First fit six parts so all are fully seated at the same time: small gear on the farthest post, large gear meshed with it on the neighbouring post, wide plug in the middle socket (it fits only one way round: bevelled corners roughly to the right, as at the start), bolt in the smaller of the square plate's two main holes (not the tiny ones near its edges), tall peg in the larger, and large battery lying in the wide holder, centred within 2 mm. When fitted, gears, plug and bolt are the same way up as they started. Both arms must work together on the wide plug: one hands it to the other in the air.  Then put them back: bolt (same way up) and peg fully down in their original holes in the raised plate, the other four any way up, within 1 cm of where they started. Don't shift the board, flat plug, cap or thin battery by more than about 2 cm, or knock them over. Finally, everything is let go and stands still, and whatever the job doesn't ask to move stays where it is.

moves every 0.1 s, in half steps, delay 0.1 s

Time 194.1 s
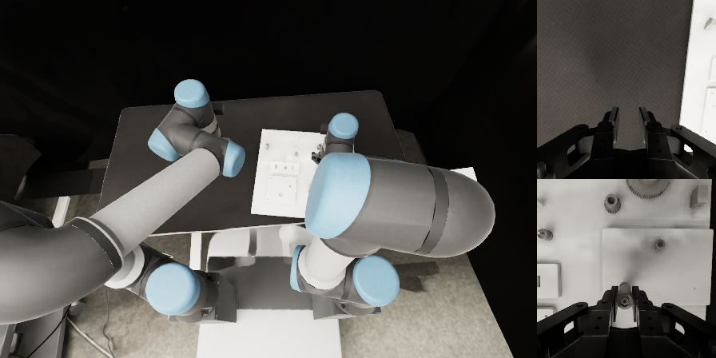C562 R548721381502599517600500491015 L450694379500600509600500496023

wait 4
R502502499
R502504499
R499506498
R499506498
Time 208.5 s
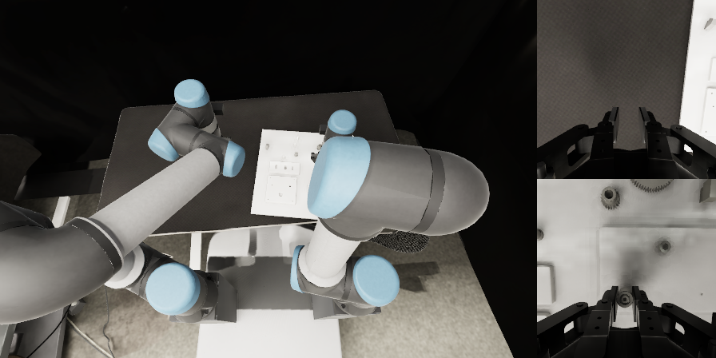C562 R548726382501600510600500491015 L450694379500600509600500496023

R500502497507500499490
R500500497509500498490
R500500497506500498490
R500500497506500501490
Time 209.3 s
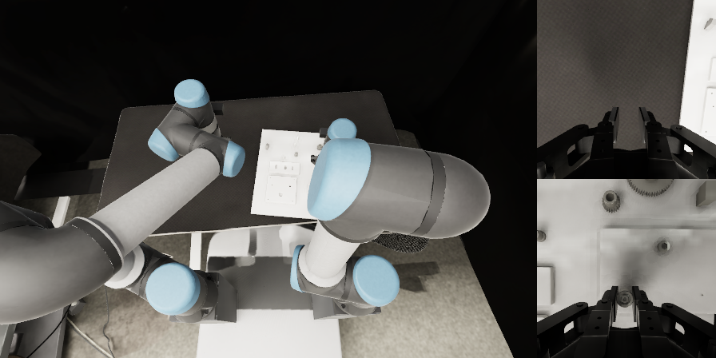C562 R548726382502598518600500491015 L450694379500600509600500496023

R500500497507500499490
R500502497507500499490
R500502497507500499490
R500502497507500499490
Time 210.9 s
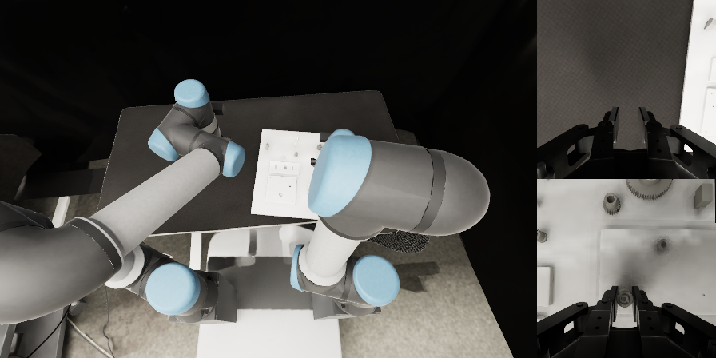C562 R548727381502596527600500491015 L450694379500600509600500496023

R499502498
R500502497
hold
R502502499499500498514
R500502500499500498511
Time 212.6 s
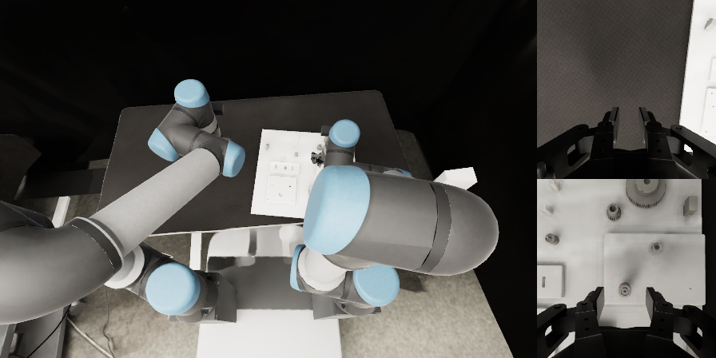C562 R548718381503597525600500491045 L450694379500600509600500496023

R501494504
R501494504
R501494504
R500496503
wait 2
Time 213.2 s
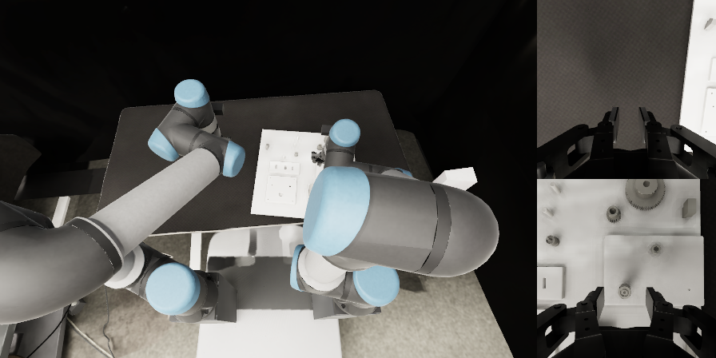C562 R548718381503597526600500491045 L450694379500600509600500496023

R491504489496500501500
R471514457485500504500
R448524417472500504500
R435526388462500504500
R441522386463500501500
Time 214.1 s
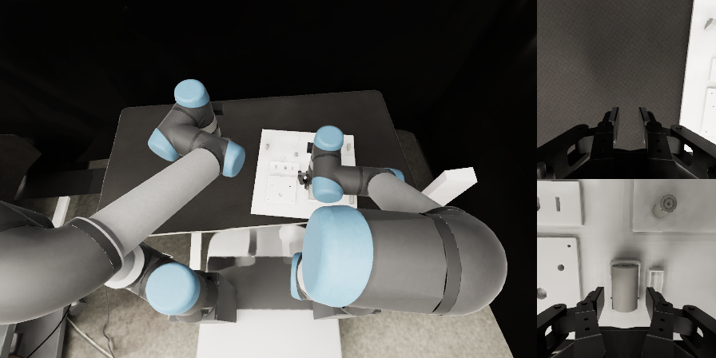C562 R536722359500600500600500491045 L450694379500600509600500496023

R499502496
R499504496
R500502497
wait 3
R500514500
R500536500
R499546498
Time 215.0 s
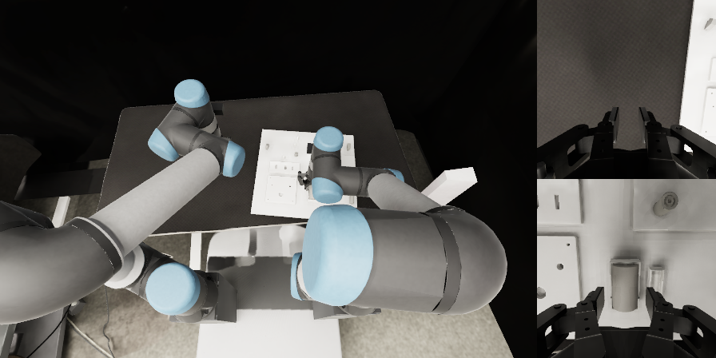C562 R536725358500600500600500491045 L450694379500600509600500496023

R500530497
R500510497
hold
hold
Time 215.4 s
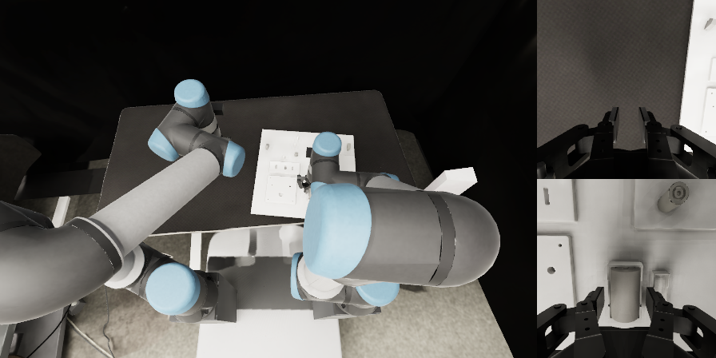C562 R536729358500600500600500491045 L450694379500600509600500496023

hold
R500500500500500500460
R500500500500500500460
R500500500500500500460
R500498500500500500470
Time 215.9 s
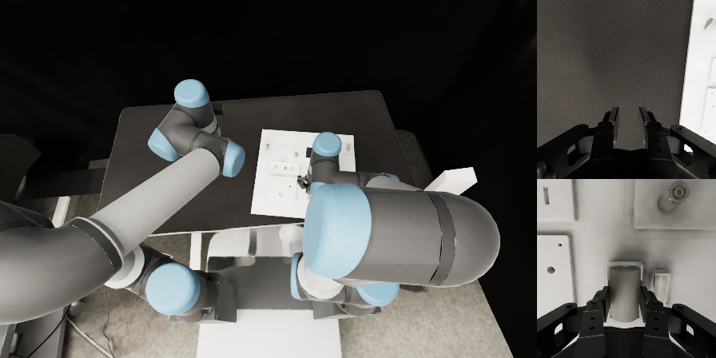C562 R536728358500600500600500491031 L450694379500600509600500496023

R500498500500500500469
R500498500500500500469
R498496501
R500496503
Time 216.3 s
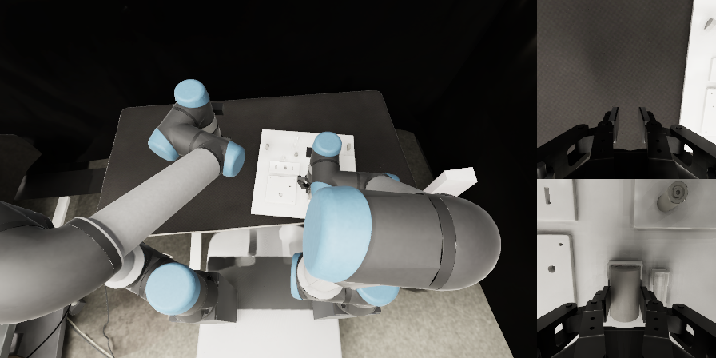C562 R536728358500600500600500491031 L450694379500600509600500496023

R500488503
R500482503
R500472503
R501468504
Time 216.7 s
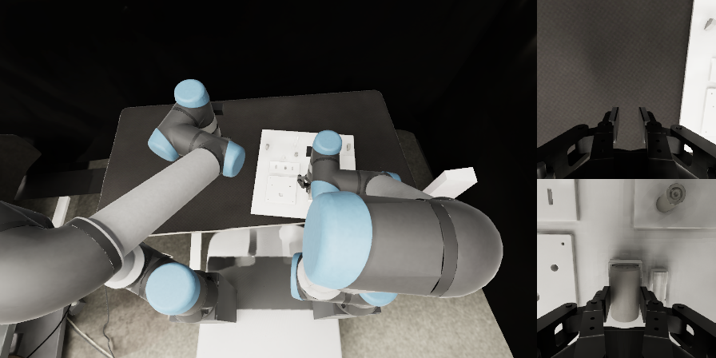C562 R536726358500600499600500491031 L450694379500600509600500496023

R501464504
R501464504
R501468504
R499480506
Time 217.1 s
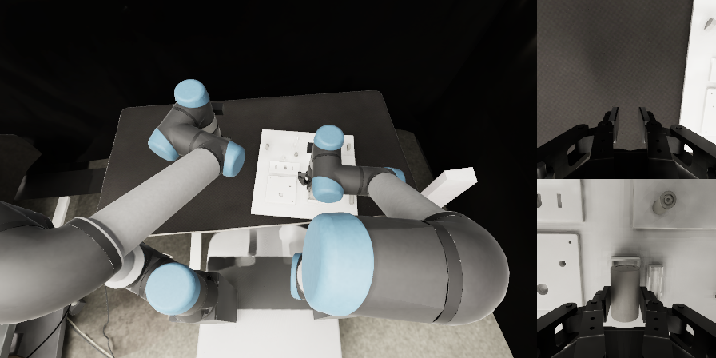C562 R536721358500600499600500491031 L450694379500600509600500496023

R499490506
R501496504
R501496504
R501496504
R500496503
hold
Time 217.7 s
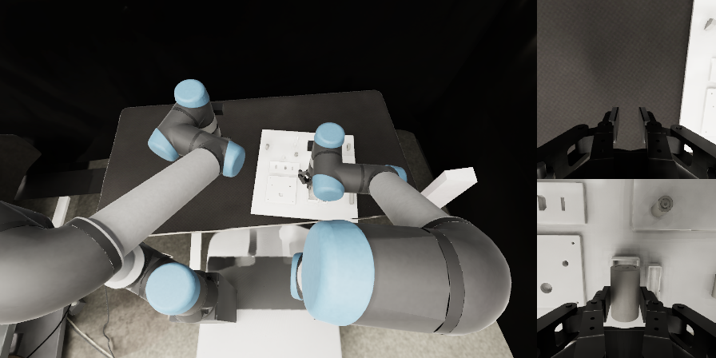C562 R536719358500600499600500491031 L450694379500600509600500496023

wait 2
R528506501
R590522498
R641534489
R629532483497500500490
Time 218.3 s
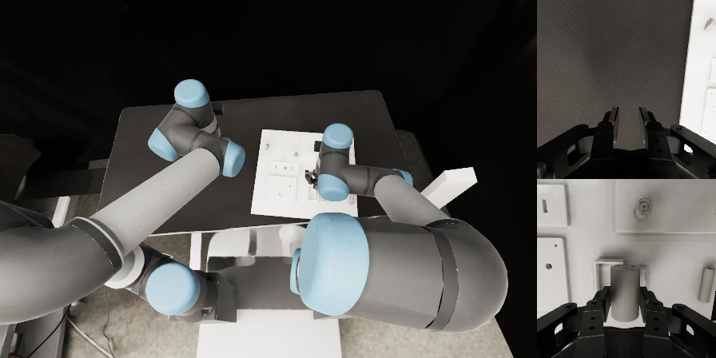C562 R545721358500600500600500491030 L450694379500600509600500496023

R567518485
R518506494
R499504496
R499502498
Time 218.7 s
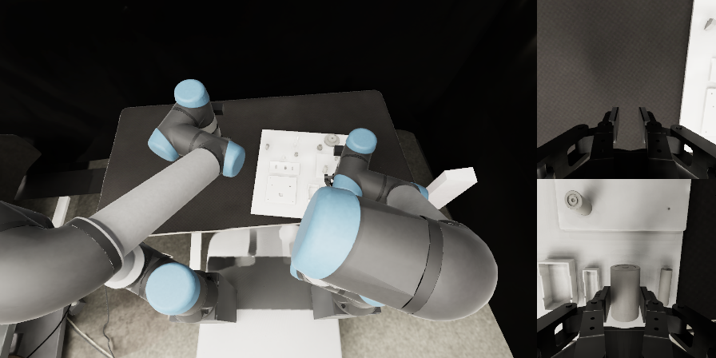C562 R557724356500600499600499491030 L450694379500600509600500496023

R499502498
hold
R500502497
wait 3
R499510498
R499516498
R499516498501500502490
R500512500
R502514499
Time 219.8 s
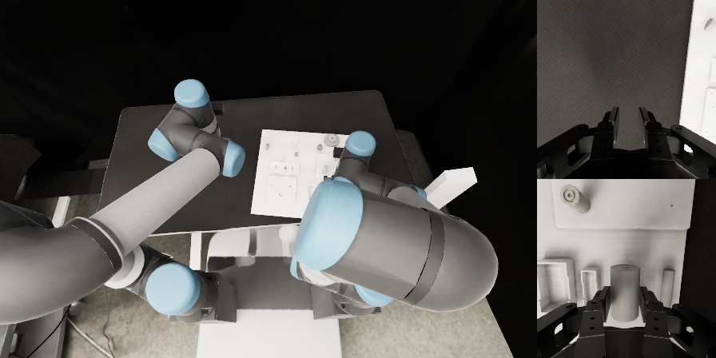C562 R557726356500600499600500491030 L450694379500600509600500496023

R502514499
R502512499
R500508500
R500504500
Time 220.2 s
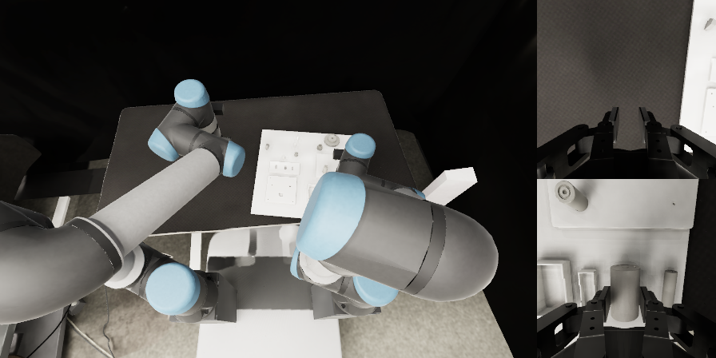C562 R557728356500600499600500491030 L450694379500600509600500496023

hold
hold
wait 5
R500500500502500499514
R500500500502500499511
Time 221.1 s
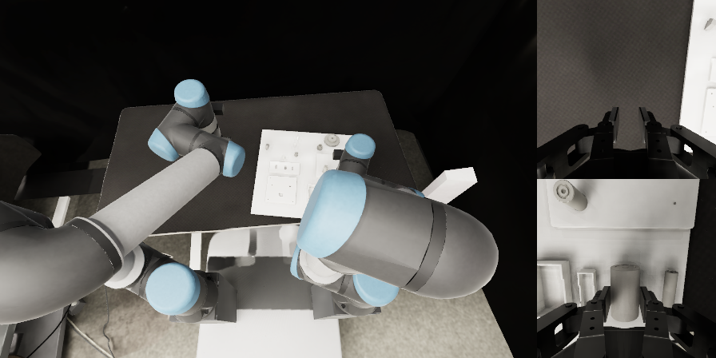C562 R557729356500600499600500491031 L450694379500600509600500496023

R500500500502500499511
R500500500500500500506
R500486500
R500474500
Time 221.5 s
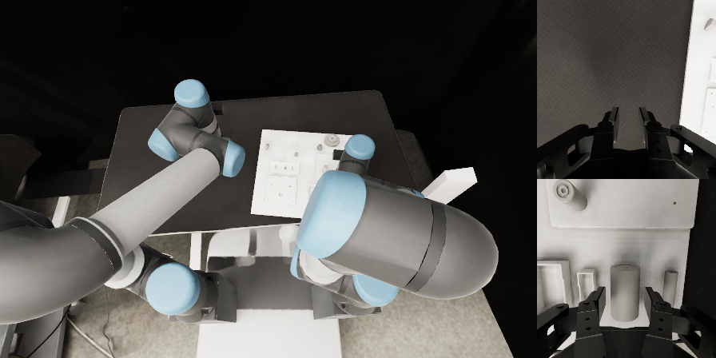C562 R557729356500600500600500491042 L450694379500600509600500496023

R500466503
R500470503
R501482504
R502490503
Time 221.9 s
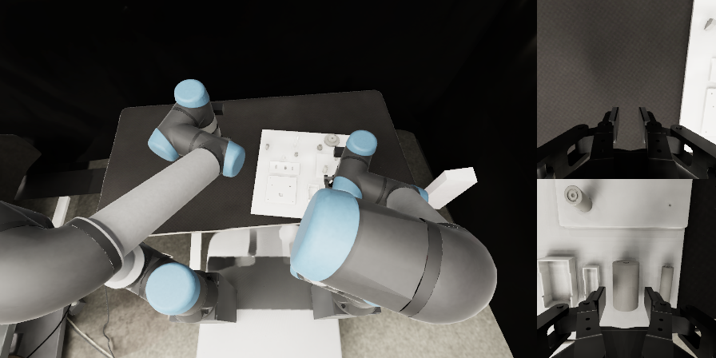C562 R557724356500600499600500491042 L450694379500600509600500496023

R502498503
R501496504
R501498504
hold
hold
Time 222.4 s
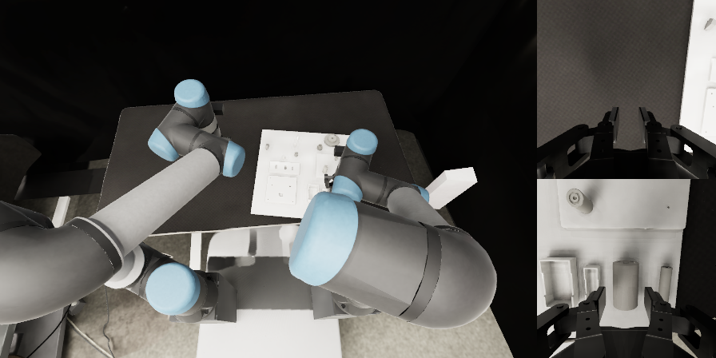C562 R557723356500600500600500491042 L450694379500600509600500496023

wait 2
R499474511
R492424529
R487402533
R490434520
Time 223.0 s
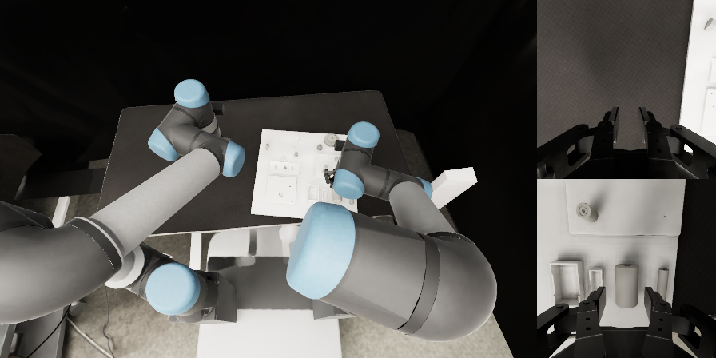C562 R557715359500600499600500491042 L450694379500600509600500496023

R497480505
R498498501
hold
hold
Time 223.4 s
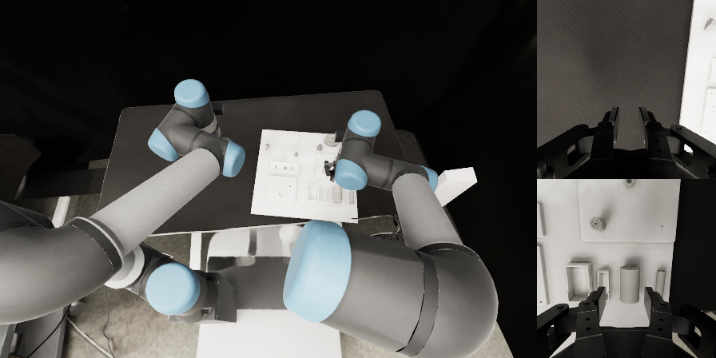C562 R556710361500600500600500491042 L450694379500600509600500496023

hold
hold
hold
hold
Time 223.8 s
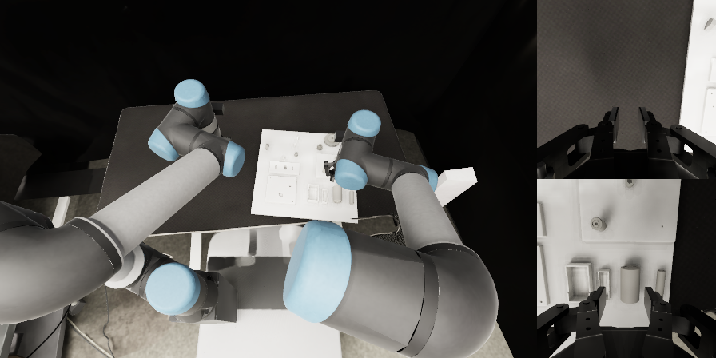C562 R556710361500600500600500491042 L450694379500600509600500496023

hold
hold
hold
hold
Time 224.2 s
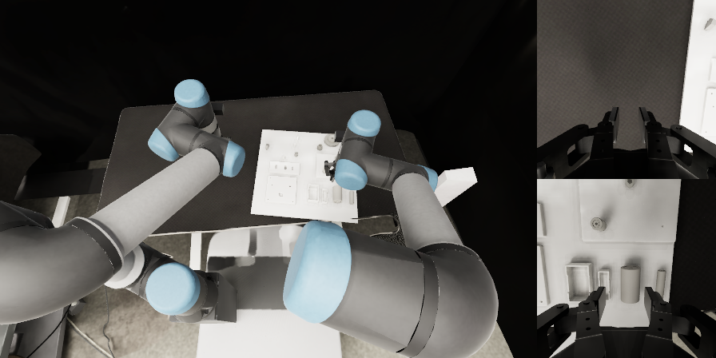C562 R556710361500600500600500491042 L450694379500600509600500496023

hold
hold
hold
hold
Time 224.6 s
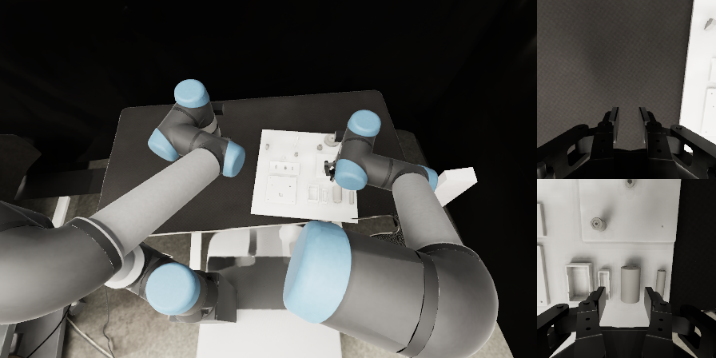C562 R556710361500600500600500491042 L450694379500600509600500496023

done
